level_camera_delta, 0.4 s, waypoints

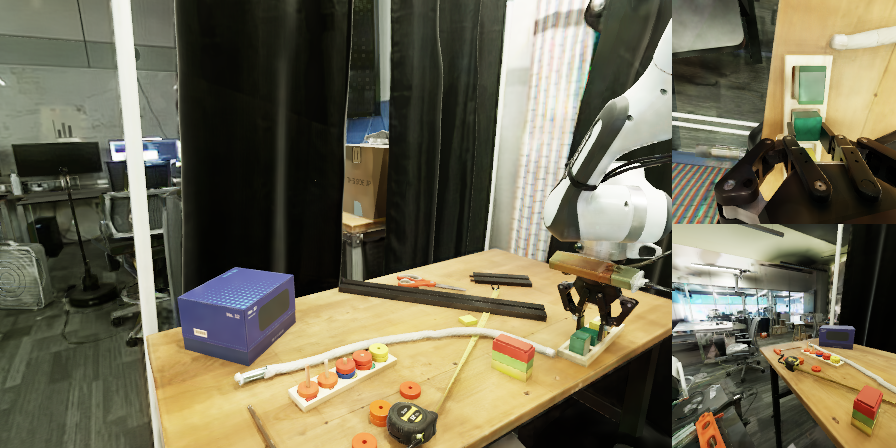R 514 415 714, 0 100 0, -62 0 78, 31. Camera 448, -1 24 97, 100 3 0

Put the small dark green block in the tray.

R500506500500501499469
